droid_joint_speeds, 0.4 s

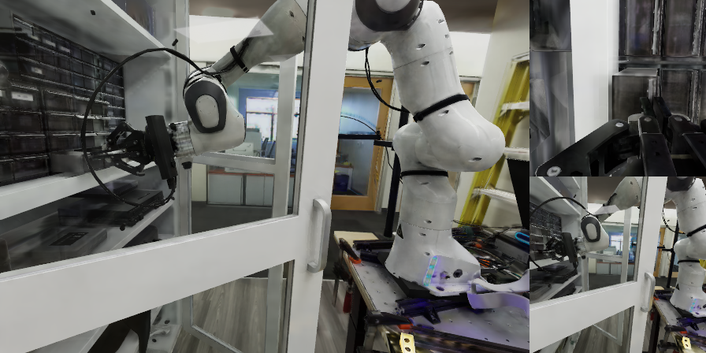R joints 6 22 -4 -108 155 150 -67, 788 50 47, 95 24 -22, 22 2 98, 7. Camera 375 579 126, 4 -98 -20, -100 -6 5

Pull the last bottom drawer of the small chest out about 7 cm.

[0.06, 0.00, -0.06, -0.01, -0.01, -0.01, 0.03, 1.00]
